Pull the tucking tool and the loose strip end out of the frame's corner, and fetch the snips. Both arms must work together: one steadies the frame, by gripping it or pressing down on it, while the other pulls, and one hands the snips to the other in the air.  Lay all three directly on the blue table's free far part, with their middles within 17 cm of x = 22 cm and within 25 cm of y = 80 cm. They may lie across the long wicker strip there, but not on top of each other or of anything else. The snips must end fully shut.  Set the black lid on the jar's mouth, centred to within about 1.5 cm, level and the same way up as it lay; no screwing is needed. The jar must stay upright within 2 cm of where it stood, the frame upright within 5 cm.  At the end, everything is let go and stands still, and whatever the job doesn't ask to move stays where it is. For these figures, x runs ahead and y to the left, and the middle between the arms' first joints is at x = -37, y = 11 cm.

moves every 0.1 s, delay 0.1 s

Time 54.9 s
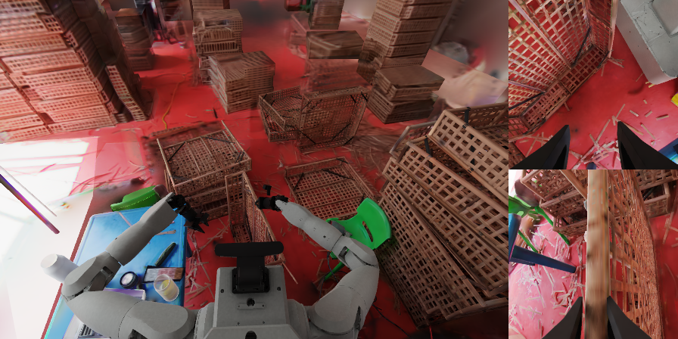C546 R501783453442566548581550530019e610752351 L441763398552583480458505409039e351724320

R496500499 L566487473501513495500
R497500499 L565490472500513495500
R497500499 L564493471500514495500
R497500499 L565495470500514495500
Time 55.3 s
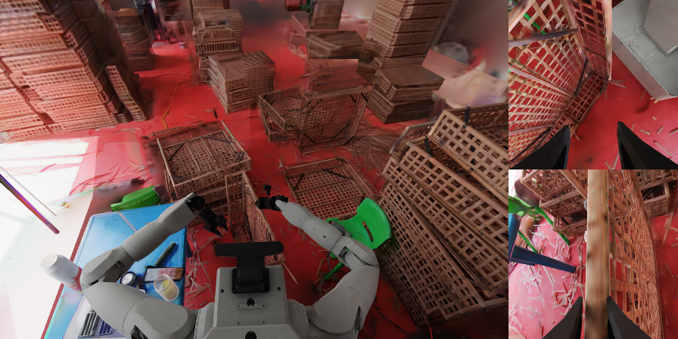C546 R501783453442566548581550530019e610752351 L466758389553580471443509419039e359729331

R497500499 L565497470501514495500
R496500499 L565498469501514495500
R496500499 L565499468500514495500
R497500499 L564499468500514495500
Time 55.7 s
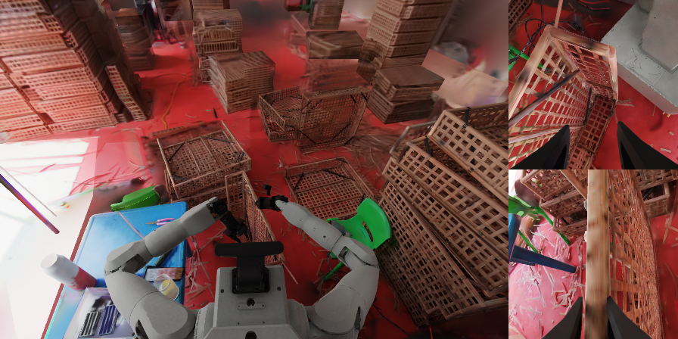C546 R501783453442566548581550530019e610752351 L491758378552577462429514431039e372736344

R497500499 L564499468501514495500e546511533
R496500499 L564499468501514495500e549509532
R497500499 L556498472501512495500
R497500499 L550499476501510495500
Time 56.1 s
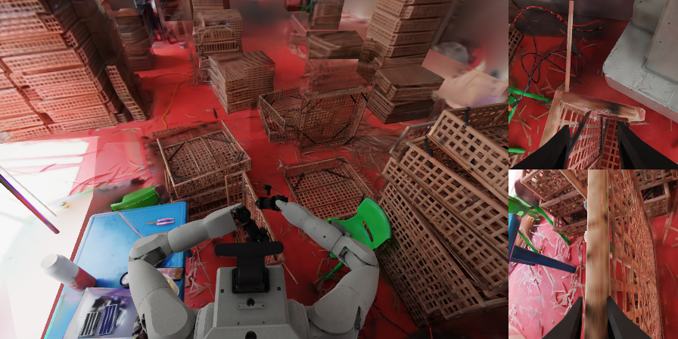C546 R501783453442566548581550530019e610752351 L516758366548574453418519446039e389741356

R496500499 L535509480500506498500
R497500499 L523516482499503499500
R497500499 L511514488
R497500499 L506512492
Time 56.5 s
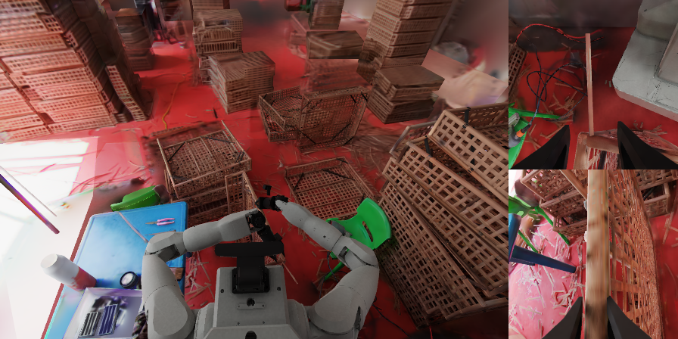C546 R501783453442566548581550530019e610752351 L529761359547573450415523453039e400745361

R497500499 L503506496
R497500499 L501502498
R497500499 L501500500
R497500499
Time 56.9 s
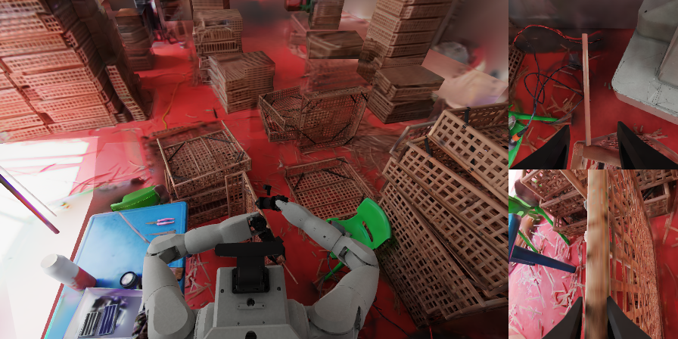C546 R501783453442566548581550530019e610752351 L530764357547572450415523453039e401748360

R497500499
R497500499
R497500499
R497500499
R497500499 L505505496
R497500499 L510511493
R497500499 L515518488500501500500
R497500499 L518522484
R497500499 L516520485
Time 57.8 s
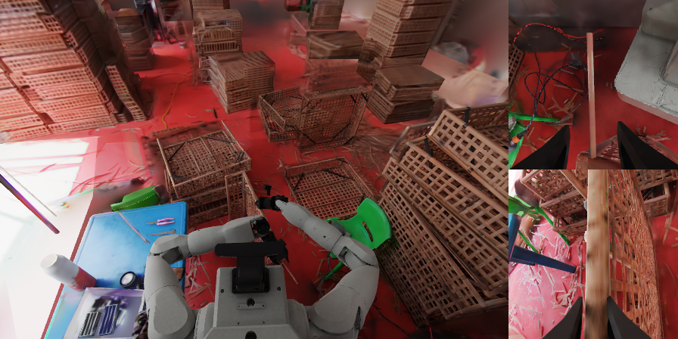C546 R501783453442566548581550530019e610752351 L534768355547573451415523453039e404750360

R497500499 L512516487
R496500499 L507511491
R497500499 L505509494
R497500499 L502505497500501500461
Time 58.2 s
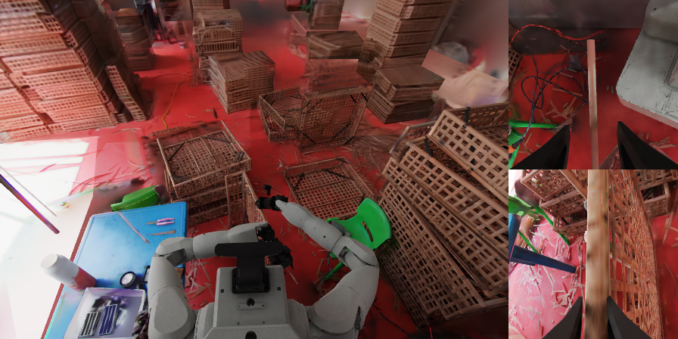C546 R501783453442566548581550530019e610752351 L539774351547573450415523453039e408753360

R497500499 L501502499500501501461
R497500499 L500500500500500500476
R496500499 L500500500500500500495
R497500499 L500500499500500500495
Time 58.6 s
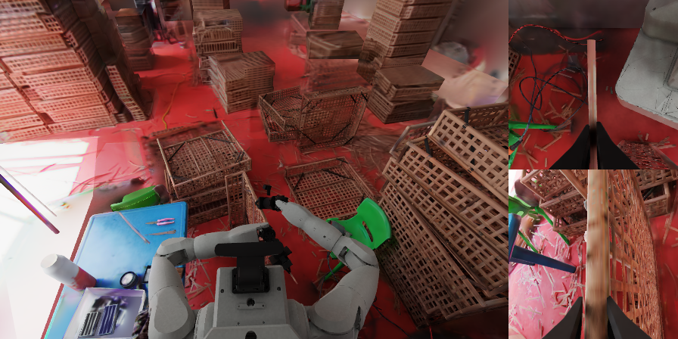C546 R501783453442566548581550530019e610752351 L539775350546573450414522453006e409754359

R497500499 L500500500500500500495
R497500499
R496500499
R497500499
R496500499
R497500499
R497500499
R496500499
R496500499
R497500499 L503498493
R497500499 L505495487
R496500499 L506490484
R496500499 L506485481
R496500499 L498477489
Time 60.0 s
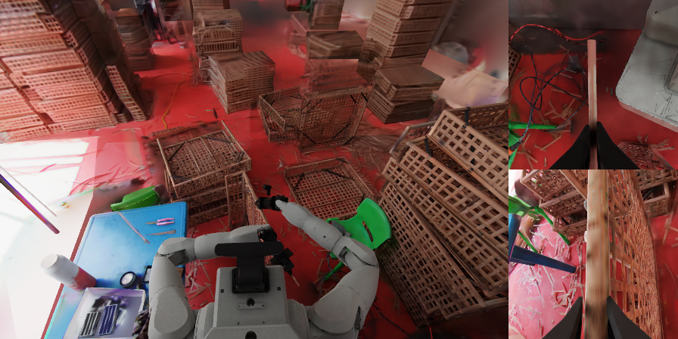C546 R501783453442566548581550530019e610752351 L541773347547573450415522452006e409753360

R496500499 L492472500
R496500499 L491475506
R497501499 L492483507
R496500499 L495493503
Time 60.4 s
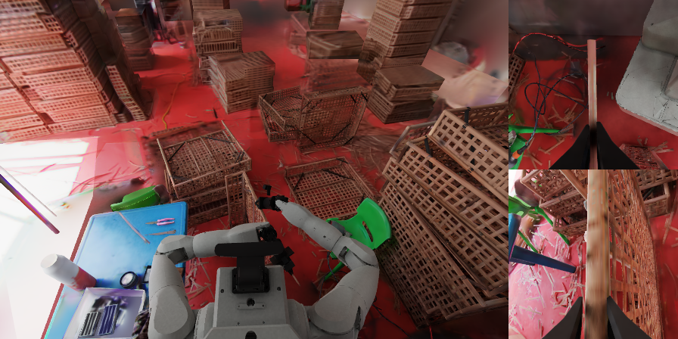C546 R501783453442566548581550530019e610752351 L540764345547573450415523453006e409751362

R496500499 L497499500
R497500499 L498500500
R496500499 L498500500
R496501499 L498500501
R496500499
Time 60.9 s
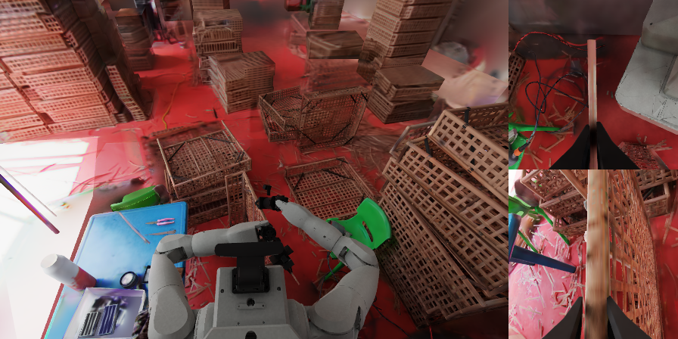C546 R501783453442566548581550530019e610752351 L539763346547573450415523453006e409750362

R496500499
R497500499
R497500499
R496500499
R497500499500499500540 L490499503500498501495
R497500499500499500540 L481498507500496501495
R498503497499499499535 L465498514500493503495
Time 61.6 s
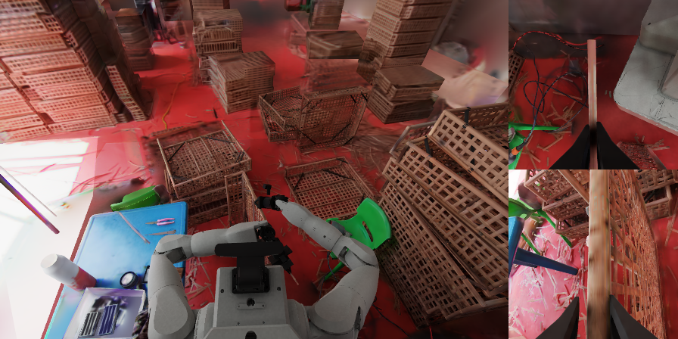C546 R501779455440563549580552531035e610752351 L537763346547573450415522452006e406749361

R499518490497498497515 L454498520500491504495
R499524488496498497500 L448498521500490504495
R500518491497499498500 L462498516500492503495
R501505498 L462499514500492503495
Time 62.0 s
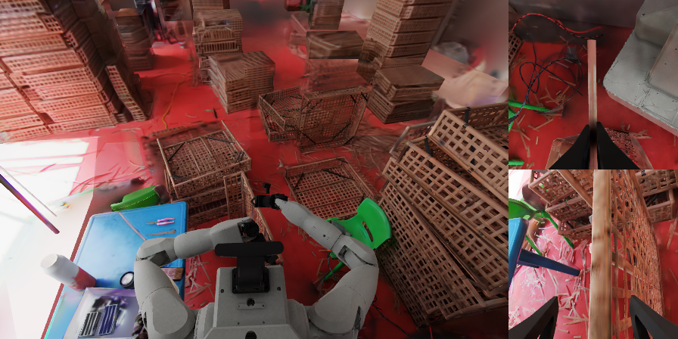C546 R500781453440564548580551532059e610752352 L520761352549575456420518442006e391745355

R501498501 L473498510500495502495
R506492498 L464497513500493502495
R506494497 L470498512500494502495
R508492494 L462498516500492503495
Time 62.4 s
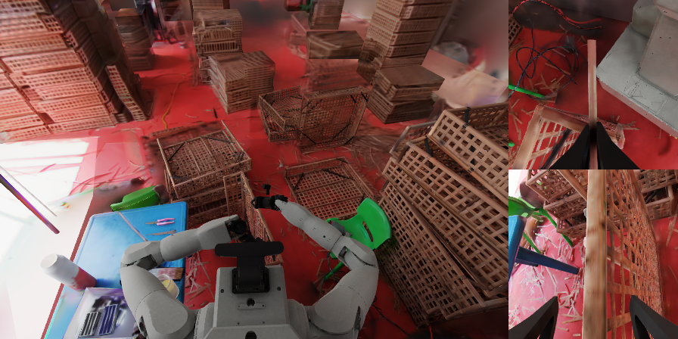C546 R500780452440564548580551531059e610752351 L508760356550576459425515436006e379742348

R507495496 L470499511500494502495
R513491492 L459497515500493503495e469489473
R517485487 L446497520500490504495e461483464
R523481483502500499500 L436498523500487504495
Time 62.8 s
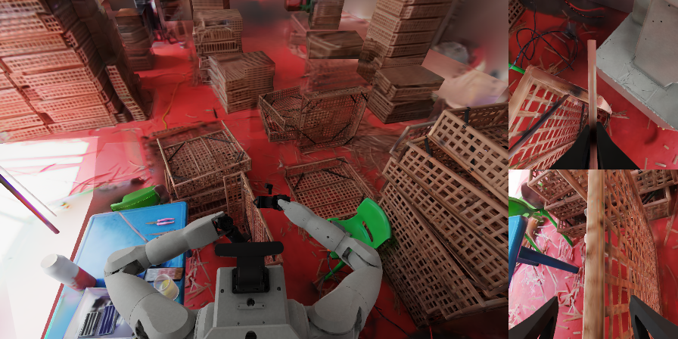C546 R503777450440564548580551532059e614750349 L493759362551578464431513429006e368737339

R531482485504502498500 L429501525500486505495e454470452
R534490484506502498500 L426502525500486505495e458469450
R535495483508501498500 L423504526500485506495e461468448
R530499485507500498500 L419507526500485506495e465467447
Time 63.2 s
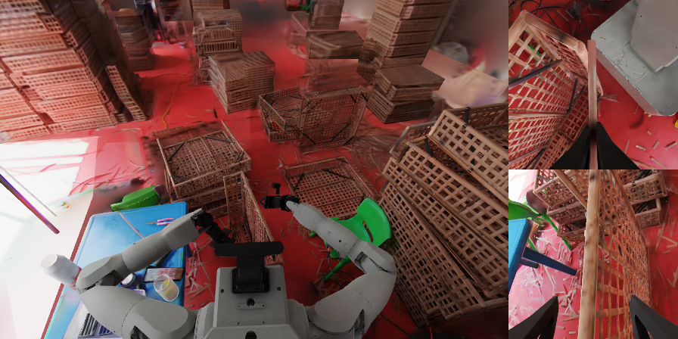C546 R514768445441560554581548535059e624745342 L471758368552580472442509419006e354728323

R527500487505501498500 L417509527500484506495e469467448
R519499492504501499500 L417512525500484506495e473468450
R512499494503500499500 L418514523500484506495e478470454
R504501496 L421517521499484506495e483474459
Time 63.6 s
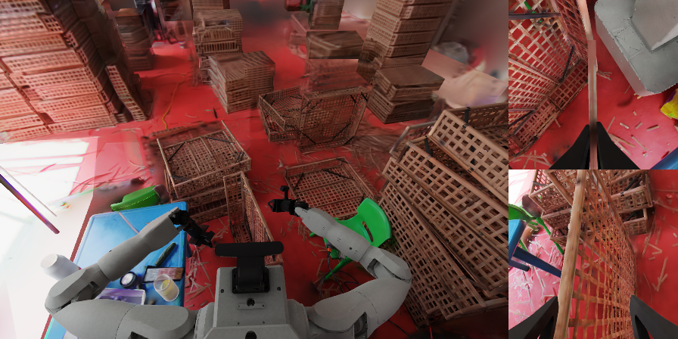C546 R524767442443558559582543537059e633741334 L444762376551584480456505410006e345718307

R501502498 L427519519499486506495
R500502499 L434521516500487505495
R499502499 L438522516500488505495
R499502499 L437526513499488505495
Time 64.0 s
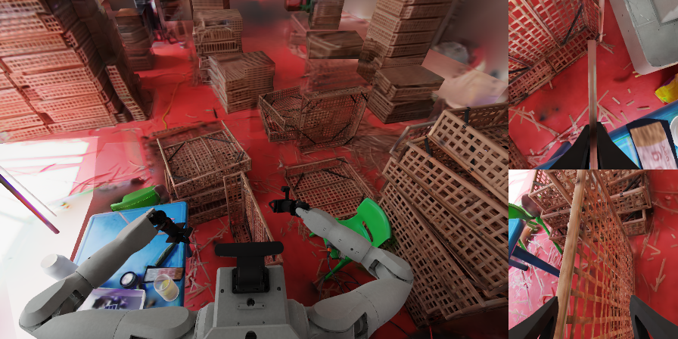C546 R525767441443557559582543538059e633741334 L416769384548587490475503403006e340710294

L437527512499488505495
L437528512500488505495
L438528512500488504495
L439529512500488504495
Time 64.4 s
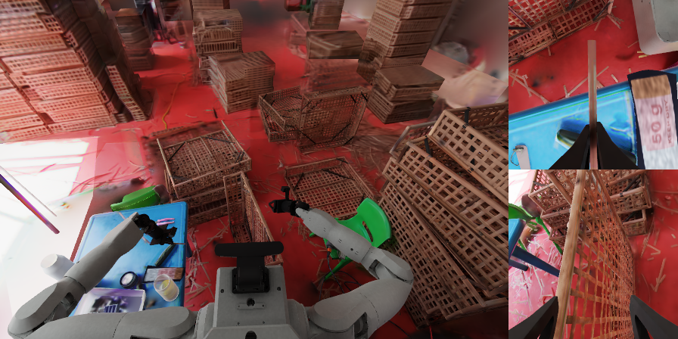C546 R525767441443557559582543538059e633741333 L392779388544590497491501400006e339707288

L439529512499488505495
L439529512499489505495
L440529513500489504495
L447530512500490504495
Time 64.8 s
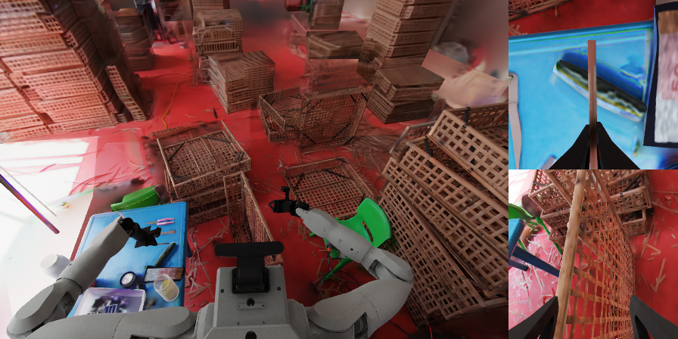C546 R525767441443557559582543538059e633741333 L366790392538593503509500400006e339707287

L454531510500491503495
L471534508500494502495
L485536505500497501495
L498535502
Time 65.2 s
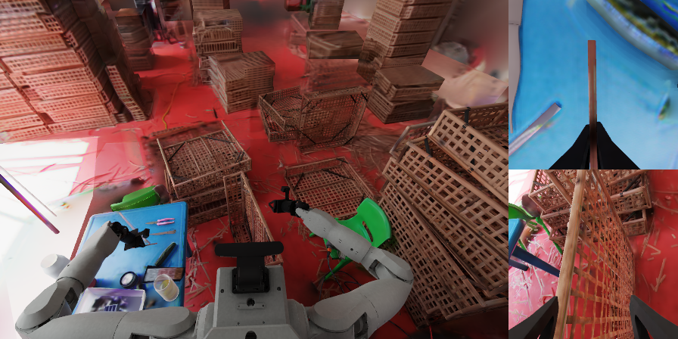C546 R525767441443557559582543538059e633741333 L347801395532594507521500402006e340711290

L505533501
L505525501
L504518501
L501509501500501500535
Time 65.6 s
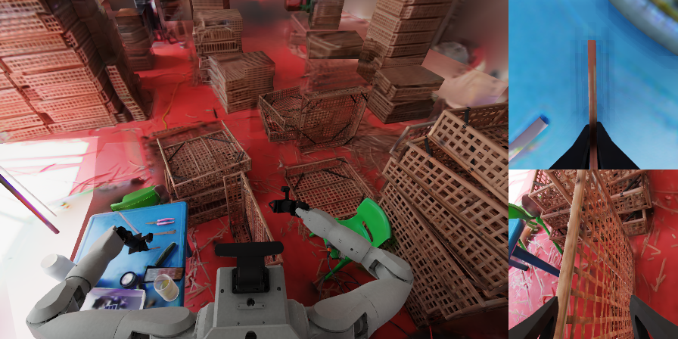C546 R525767441443557559582543538059e633741333 L349812395533594507521500402006e341716293

L501504501500501500535
L502501501500500500527
L502501502501500499507
L502501501
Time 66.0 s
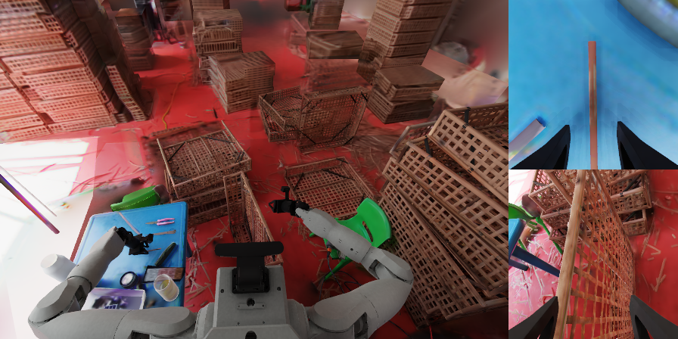C546 R525767441443557559582543538059e633741333 L348814395533594507521500402039e341717293

hold
hold
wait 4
L500491500500500500505
L500481500500500500505
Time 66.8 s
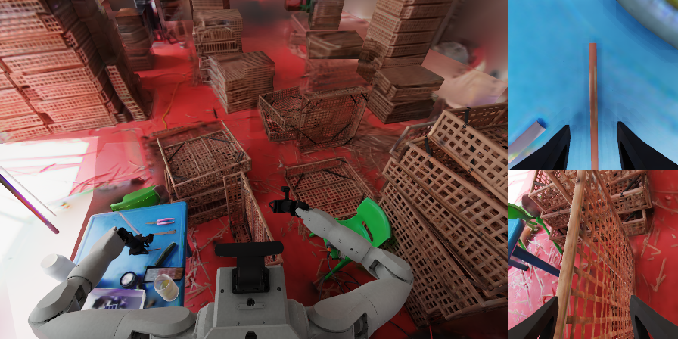C546 R525767441443557559582543538059e633741333 L348814395533594507521500402039e341717293

L498464500500499501511
L495449500500498501509
L489451492500489502514
L486463482499480504510
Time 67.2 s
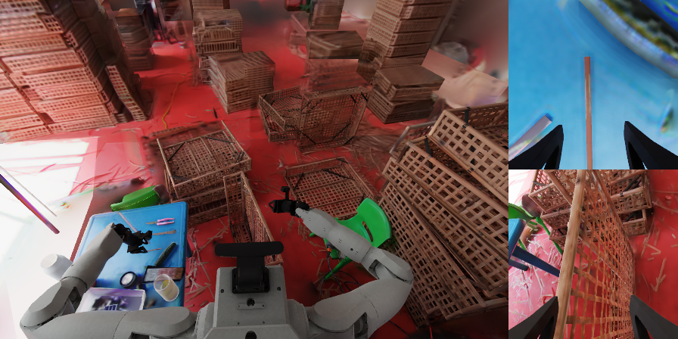C546 R525767441443557559582543538059e633741333 L350802395534594507523499403052e340711289

L484483470496476505510
L485497465495475504506
L487502466495474504509
L489501466495475504507
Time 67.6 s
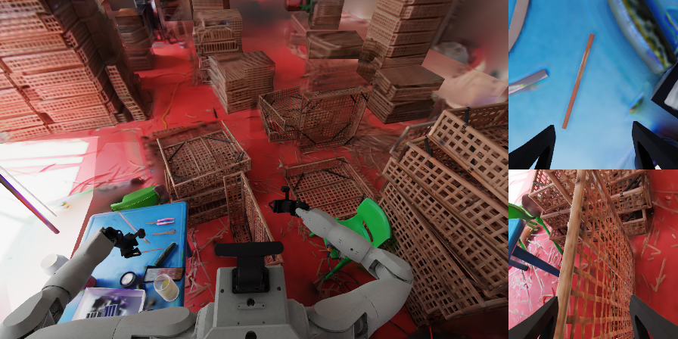C546 R525767441443557559582543538059e633741333 L345795386525596514555498416064e338700279

L489499468496475504509
L487497468496475504506
L486497468496475504509
L487498469496475504506
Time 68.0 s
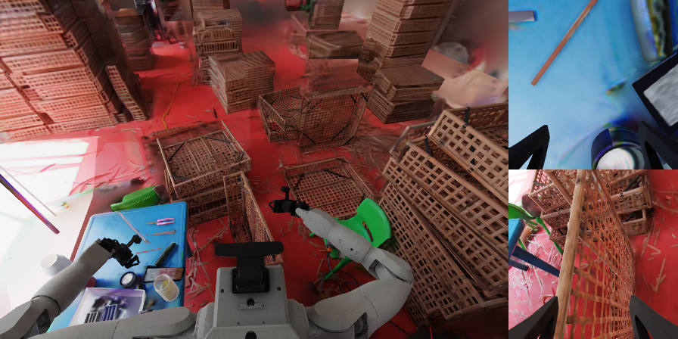C546 R525767441443557559582543538059e633741333 L343796373516597516581496442075e338691270

L489498471496476503508
L491496474497478503506
L491495478497481503507
L492496480497484503500e503483491
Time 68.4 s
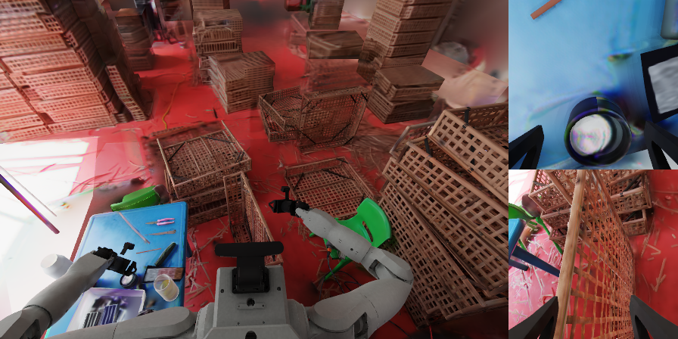C546 R525767441443557559582543538059e633741333 L340797362507599514596497472084e339685263

L493496485499487502500e502484495
L495500483498488502500
L496501484497492501500
L496500491498495501500
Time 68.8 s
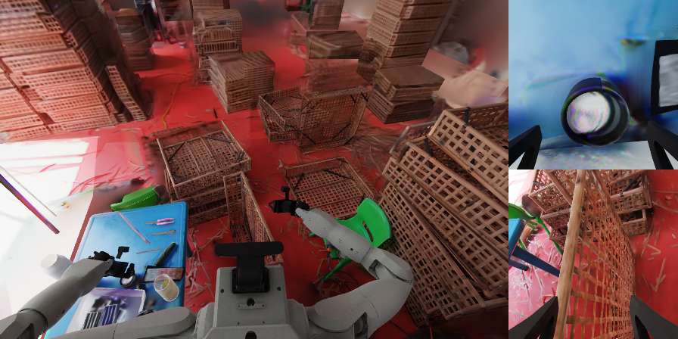C546 R525767441443557559582543538059e633741333 L338797357502599513600499490086e340681260

L498498497
L498497499e501493502
L498497499e501493502
L498499497
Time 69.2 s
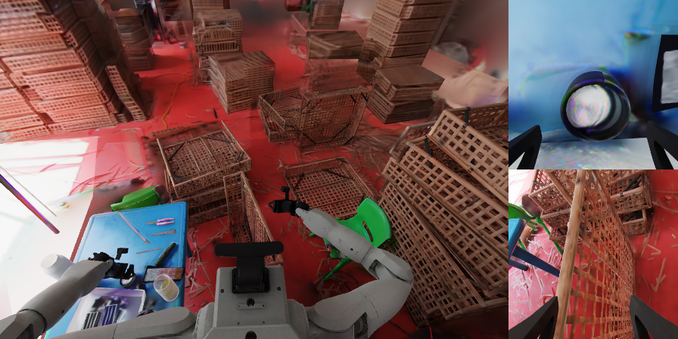C546 R525767441443557559582543538059e633741333 L338797356501599513600499493086e340680260

L498501496
L498499498
L499498499
L499498500
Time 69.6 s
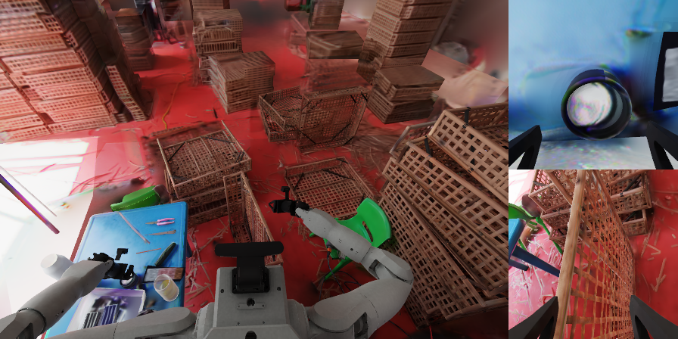C546 R525767441443557559582543538059e633741333 L337797355501599512600500493086e341680260

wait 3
L501509498
L502517497
L503524498
L505528498
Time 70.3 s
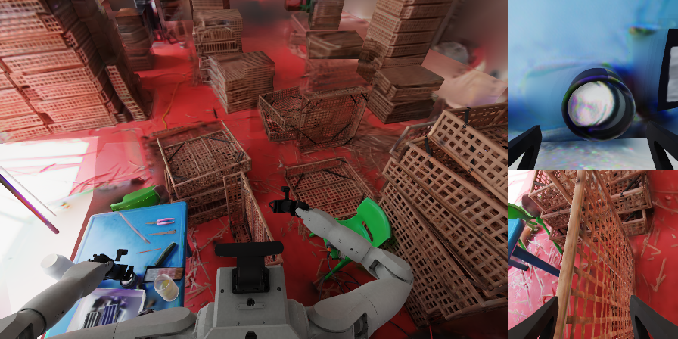C546 R525767441443557559582543538059e633741333 L338799354501599512600500493086e340680261

L504526501
L502522501e498507513
L501517502e498504512
L501516499
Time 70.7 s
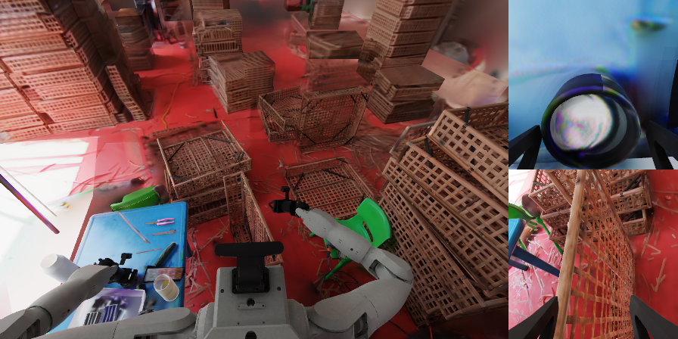C546 R525767441443557559582543538059e633741333 L339808354501599512600499493086e339684264

L500512497499500500460
L502505500500501500460
L501501502501501500460
L501501502501500500460
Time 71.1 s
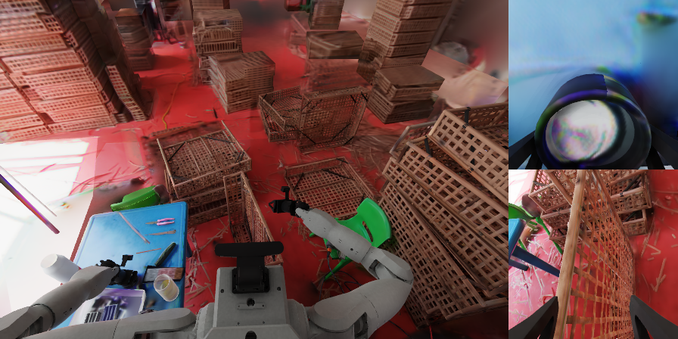C546 R525767441443557559582543538059e633741333 L339811353501599511600500493075e339685266

L500501503501500500460
L500501503
L501501502
L501501502
L501501502
L501500502
L501500502
L501501502
L501501502
L501491501500502500490
L501481501500503500490
L499465498499505500490
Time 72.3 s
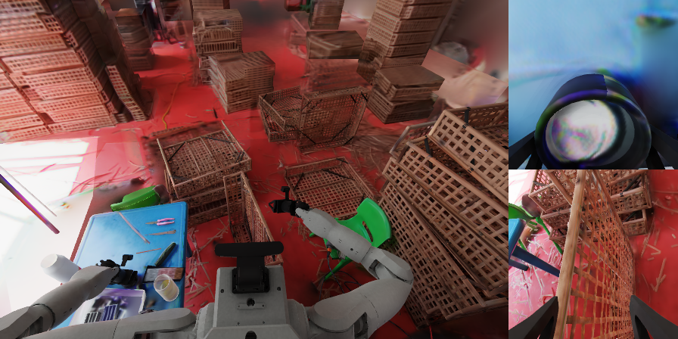C546 R525767441443557559582543538059e633741333 L339810354501599512600500491075e339683266

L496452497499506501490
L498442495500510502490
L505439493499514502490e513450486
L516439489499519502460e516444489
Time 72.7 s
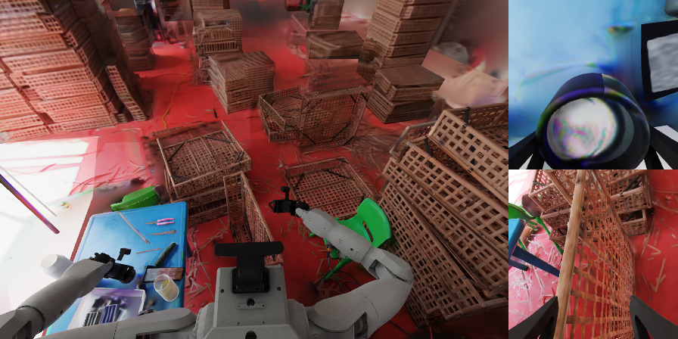C546 R525767441443557559582543538059e633741333 L341792355504599513598499478068e342673261

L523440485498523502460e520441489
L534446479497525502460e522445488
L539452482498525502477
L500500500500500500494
